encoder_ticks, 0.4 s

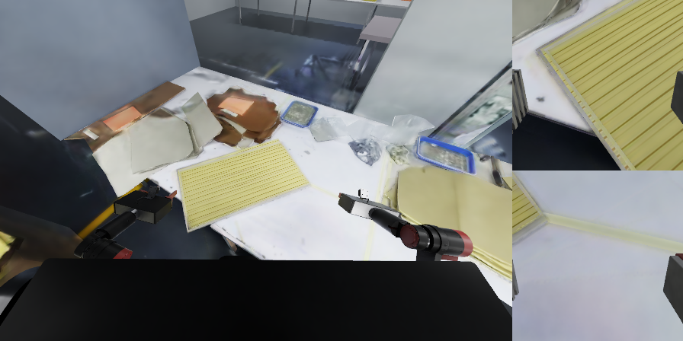R joints 87 -89 -81 -130 2 84 9, 399 -362 202, 67 -10 -73, -25 -96 -10, 66. L joints -55 -75 114 -142 23 53 -16, 429 369 196, 82 -11 -57, -21 -97 -12, 66. Torso joints 661. Base. Camera 109 2 786, 59 0 -81, 1 -100 0
3035,1035,1130,570,2067,3005,2145,66,1418,1193,3350,428,2311,2655,1862,66,661,0,0,2048

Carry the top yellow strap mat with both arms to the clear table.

3086,979,1098,617,1979,3033,2178,58,1383,1218,3389,428,2294,2720,1883,59,661,0,0,2048
